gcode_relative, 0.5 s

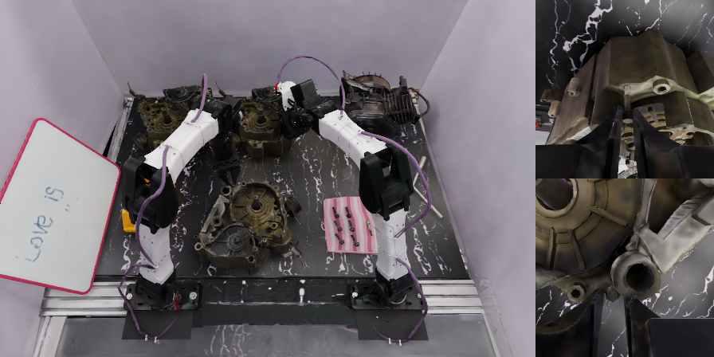R 491 -47 116, 54 39 -75, 58 -82 -1, 20. L 297 127 138, -3 -1 -100, 33 -94 0, 9. Camera -183 18 949, 51 0 -86, 0 -100 0

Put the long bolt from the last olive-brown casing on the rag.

T1 G91 G1 X-8.3 Y-3.1 Z19.2 A0.3 B0.4 C-18.4 S19.9
T2 G91 G1 X0.0 Y0.0 Z0.0 A0.0 B0.0 C0.0 S0.0
